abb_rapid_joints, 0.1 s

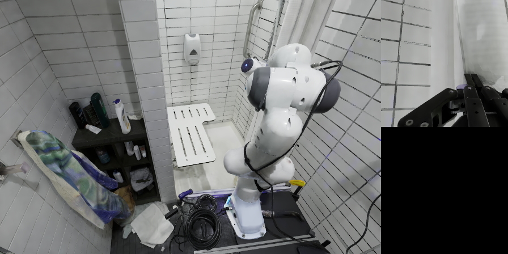R joints -18 -14 -5 -134 -76 146 97, 520 -313 391, 37 -75 -54, 90 44 0, 5. Camera -394 308 906, 75 -9 -65, -12 -99 0
MoveAbsJ [-18.5,-14.0,-5.2,-134.4,-76.3,145.5,96.6], vmax, fine, tool0;
g_MoveTo 5.1;

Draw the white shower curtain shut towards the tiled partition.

MoveAbsJ [-17.4,-16.2,-4.1,-136.6,-75.8,144.7,96.9], vmax, fine, tool0;
g_MoveTo 0.0;
